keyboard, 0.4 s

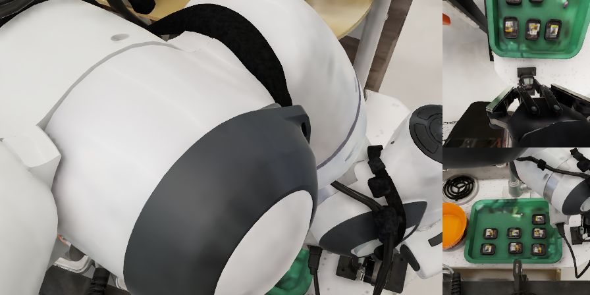R 204 917 327, -1 100 0, 29 1 96, 36. Camera 954, 0 88 48, 100 0 0

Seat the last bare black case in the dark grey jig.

> a3 f7 s3 x10
